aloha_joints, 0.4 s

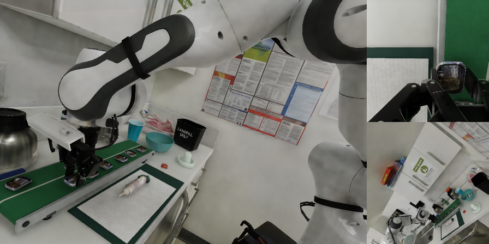R joints 60 32 -24 -107 18 136 89, 505 400 87, 0 2 -100, 89 45 1, 39. Camera 35 532 432, 69 -69 -23, -63 -72 29
[1.046, 0.564, -0.411, -1.861, 0.309, 2.379, 1.553, 0.44]

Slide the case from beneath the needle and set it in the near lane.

[1.002, 0.702, -0.391, -1.678, 0.313, 2.312, 1.551, 0.00]
